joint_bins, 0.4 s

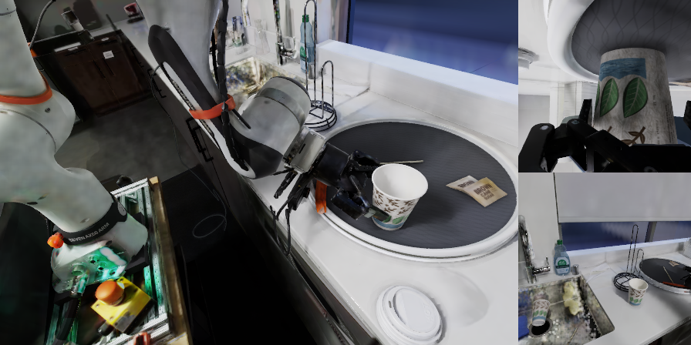R joints -17 21 -1 -131 -133 137 159, 569 -276 260, 55 -71 -44, 79 61 0, 84. Camera 264 -495 676, 19 71 -67, 90 -40 -16

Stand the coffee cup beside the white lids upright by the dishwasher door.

125 130 128 131 125 130 129 255
